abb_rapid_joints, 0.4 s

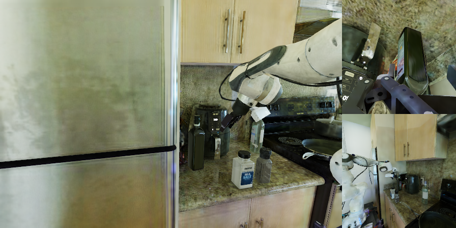R joints 128 40 -124 -142 63 135 -60, 523 104 269, 47 19 -86, -40 92 -2, 75. Camera -167 661 530, 91 -36 -22, -37 -93 0
MoveAbsJ [128.2,39.5,-123.8,-141.6,63.3,134.5,-59.6], vmax, fine, tool0;
g_MoveTo 74.7;

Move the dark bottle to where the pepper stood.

MoveAbsJ [122.5,36.5,-116.1,-132.9,65.6,141.2,-51.6], vmax, fine, tool0;
g_MoveTo 74.6;
